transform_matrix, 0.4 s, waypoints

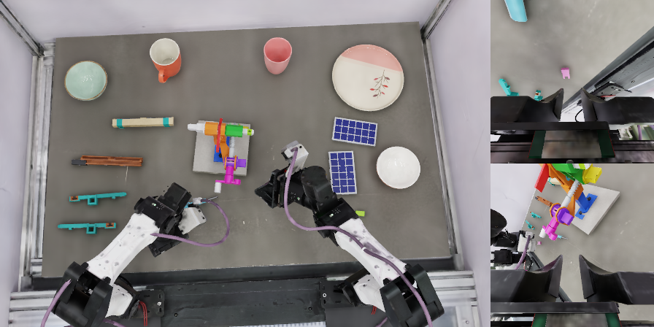R 272 -70 130, 52 71 -48, 46 -70 -54, 34. L 151 224 56, -8 6 -100, -88 -47 4, 37. Camera -14 -11 1441, 26 -1 -97, -5 -100 0
right matrix: 0.724 0.457 0.517 0.272 -0.061 -0.704 0.708 -0.070 0.687 -0.544 -0.482 0.130; gripper: 0.034
left matrix: 0.465 -0.882 -0.077 0.151 -0.881 -0.470 0.059 0.224 -0.089 0.041 -0.995 0.056; gripper: 0.037

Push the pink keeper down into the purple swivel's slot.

right matrix: 0.720 0.469 0.511 0.271 -0.057 -0.694 0.717 -0.069 0.691 -0.546 -0.474 0.131
left matrix: 0.477 -0.879 0.013 0.173 -0.879 -0.477 0.004 0.210 0.003 -0.013 -1.000 0.052; gripper: 0.038
